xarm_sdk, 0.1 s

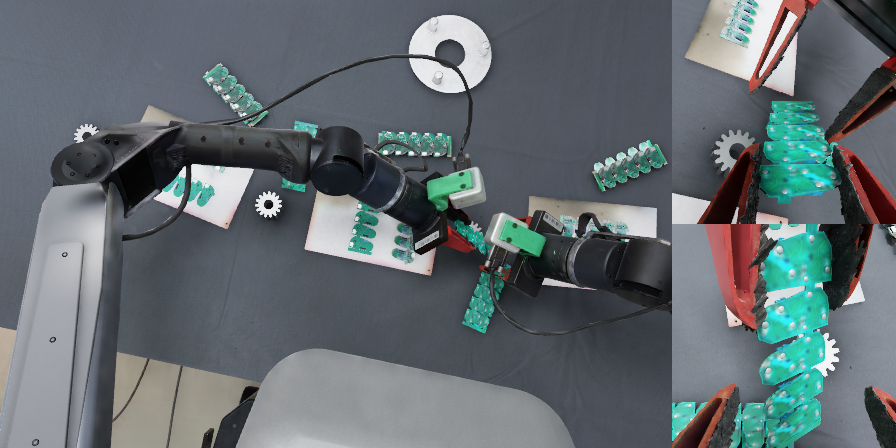R 345 -162 91, 14 55 -83, 97 -24 0, 61. L 352 -107 112, -17 -81 -56, -88 -13 45, 37. Camera 213 51 919, 15 3 -99, 17 -98 0
right.set_servo_cartesian([344.6, -161.6, 90.7, 179.7, -34.3, 76.4])
right.set_gripper_position(609)
left.set_servo_cartesian([352.2, -106.9, 111.9, 140.8, -44.2, -52.1])
left.set_gripper_position(368)

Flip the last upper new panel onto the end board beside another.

right.set_servo_cartesian([344.7, -160.5, 87.7, 180.0, -34.3, 76.3])
right.set_gripper_position(614)
left.set_servo_cartesian([353.0, -107.0, 112.3, 127.6, -23.2, -28.4])
left.set_gripper_position(250)
